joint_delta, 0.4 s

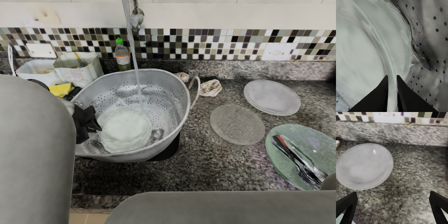R joints 36 58 80 -121 59 56 -38, 421 -520 216, 88 8 -47, 9 -100 0, 89. L joints -31 55 -27 -70 -74 -71 -15, 478 334 -17, 11 -40 -91, -32 85 -41, 10. Torso joints 707. Base. Camera 63 57 509, 70 0 -72, -1 -100 0

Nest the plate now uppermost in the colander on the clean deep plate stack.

L540588513415538513600490
